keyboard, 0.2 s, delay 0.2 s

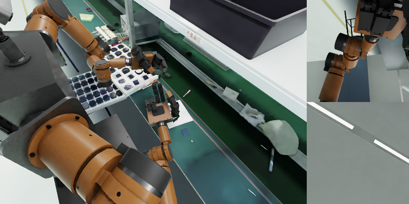R 46 598 526, 2 -97 22, 71 -14 -69, 70, tips -97 -70 152, -118 -143 154, -93 -161 152, -38 -90 42, -19 -109 34. L 18 550 617, 36 9 -93, 70 63 34, 44, tips -92 72 150, -109 131 149, -73 135 149, -37 90 42, -18 109 35. Camera 823, 0 80 60, 100 0 0

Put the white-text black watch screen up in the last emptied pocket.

R> a1 w1 x1 L> x2
